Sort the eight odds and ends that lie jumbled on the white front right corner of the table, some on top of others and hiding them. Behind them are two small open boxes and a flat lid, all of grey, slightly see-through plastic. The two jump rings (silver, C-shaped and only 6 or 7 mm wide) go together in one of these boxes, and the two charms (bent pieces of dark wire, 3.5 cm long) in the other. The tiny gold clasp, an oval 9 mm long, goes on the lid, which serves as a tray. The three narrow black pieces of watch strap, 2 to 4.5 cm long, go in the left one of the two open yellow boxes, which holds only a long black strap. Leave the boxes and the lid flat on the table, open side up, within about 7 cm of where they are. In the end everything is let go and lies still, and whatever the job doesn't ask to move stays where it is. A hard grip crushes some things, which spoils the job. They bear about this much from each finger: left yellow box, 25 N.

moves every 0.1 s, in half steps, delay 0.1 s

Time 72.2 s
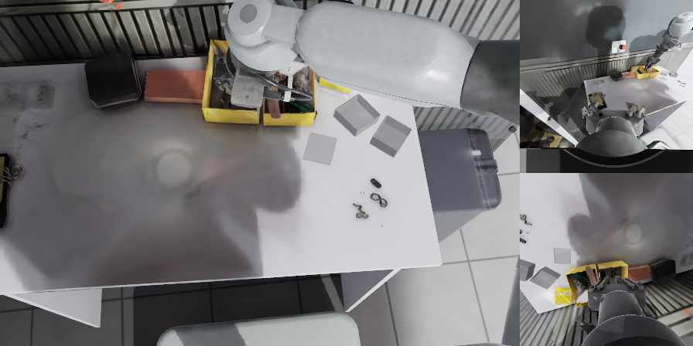C569 R492712371486596526402484507019e579609309 L388681289525558577595498470090e400650151

R526494488499492496500
R530492489499492496500
R529492485498490498500
R531494487498490498500
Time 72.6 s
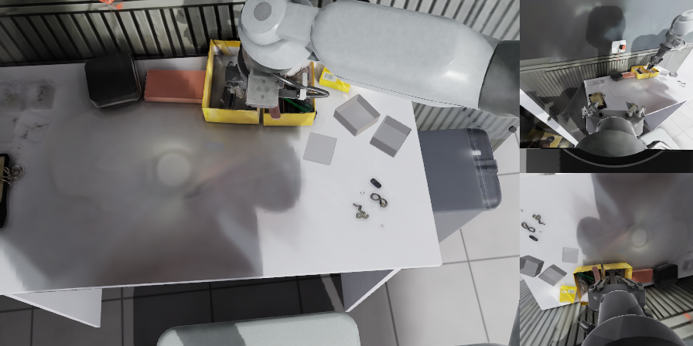C569 R496710368487596523401486501019e582607308 L388681289525558577595498470090e400650151

R529498487499490496500
R528498489499492496500
R527496486498492498500e528502491
R529496487498490498500e528504489
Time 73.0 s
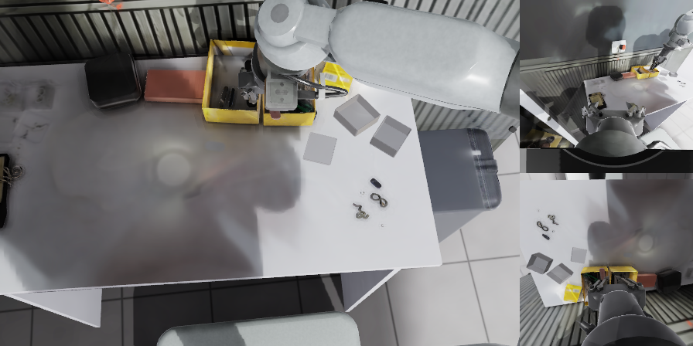C569 R502710365487597521401488495019e587606306 L388681289525558577595498470090e400650151

R527498484498490498500
R520500489498494498500
R520498489498494498500
R524498488498492498500
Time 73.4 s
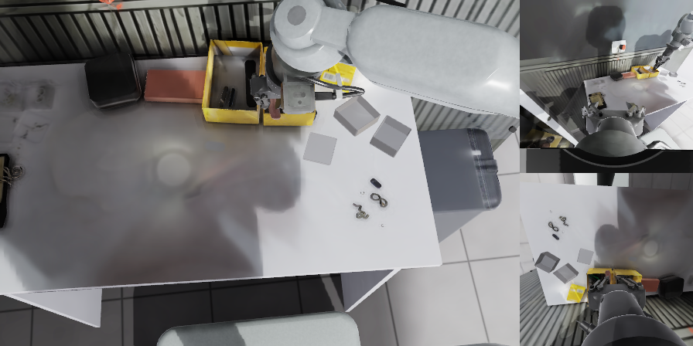C569 R506710362488597519401490489019e591606305 L388681289525558577595498470090e400650151

R529498487498490498500
R529498487498490498500
R529498487498492498500
R524498488498492498500
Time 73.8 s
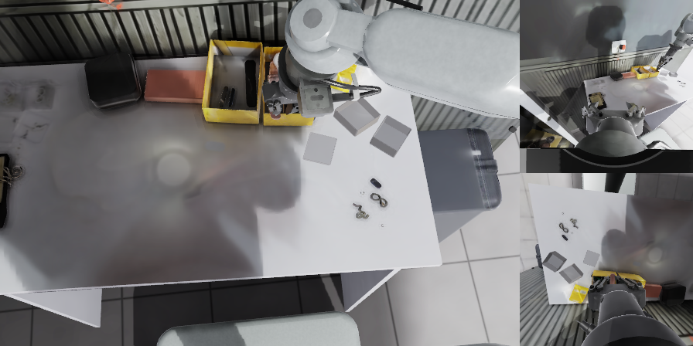C569 R511710359488598517402491482019e595606303 L388681289525558577595498470090e400650151

R524500488498492498500
R527502486499490496500
R529504485499490496500
R527504486498490498500
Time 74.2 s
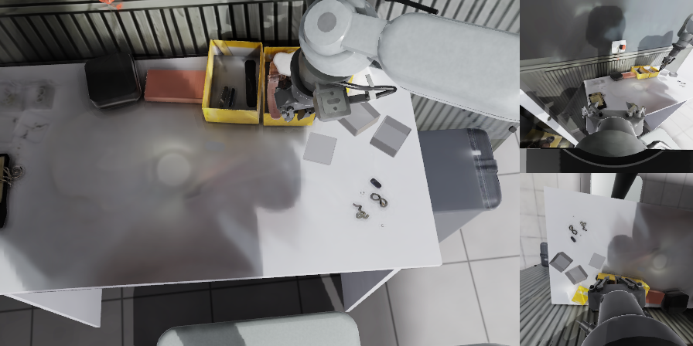C569 R516711357489598514403493476019e599606301 L388681289525558577595498470090e400650151

R522502490498494498500e510484490
R522504490498494498500e506482489
R524506488498490498500
R527508486498490498500
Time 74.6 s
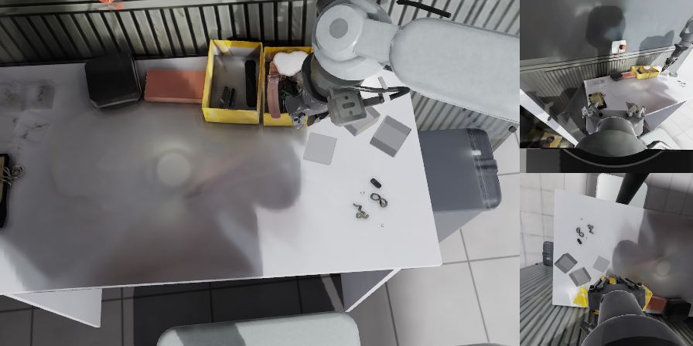C569 R520712354490599512405494470019e601604299 L388681289525558577595498470090e400650151

R527510486498492498500
R525510484498492498500e508488489
R525510484498492498500e504482490
R529506487499490496500
